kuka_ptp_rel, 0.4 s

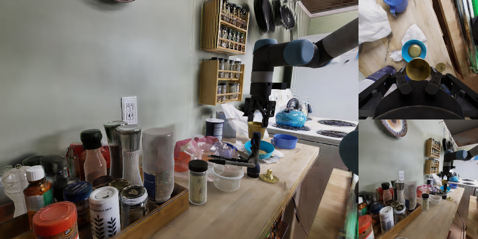R joints -201 -103 129 -116 -90 95, 383 -1 160, 0 0 -100, -90 43 0, 66. Camera 91 744 320, 68 -71 -20, -72 -69 1

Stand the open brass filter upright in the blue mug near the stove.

PTP_REL {A1 -16.73, A2 5.95, A3 -2.70, A4 -3.24, A5 0.04, A6 -16.73}
GRIP(26.6)
